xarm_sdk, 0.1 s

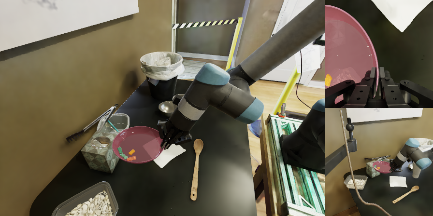R 489 230 204, 40 22 -89, -87 -20 -44, 4. Camera 346 562 637, 33 -73 -60, -92 -39 -3
arm.set_servo_cartesian([488.8, 230.5, 203.8, -153.4, 6.4, -73.7])
arm.set_gripper_position(36)

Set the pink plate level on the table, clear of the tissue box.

arm.set_servo_cartesian([468.6, 267.8, 113.6, -155.9, 2.2, -73.3])
arm.set_gripper_position(5)
